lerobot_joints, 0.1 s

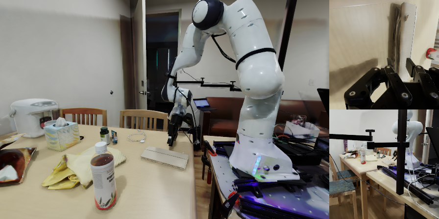R joints -35 24 -7 -141 53 123 -75, 337 -135 47, 18 70 -69, 16 67 72, 34. Camera 272 508 390, 15 -96 -23, -99 -15 1
{"j1.pos": -35.3, "j2.pos": 23.8, "j3.pos": -7.4, "j4.pos": -140.9, "j5.pos": 53.4, "j6.pos": 122.8, "j7.pos": -75.1, "grip.pos": 39}

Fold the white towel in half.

{"j1.pos": -30.9, "j2.pos": 6.2, "j3.pos": -9.9, "j4.pos": -148.3, "j5.pos": 42.3, "j6.pos": 127.9, "j7.pos": -60.1, "grip.pos": 42}
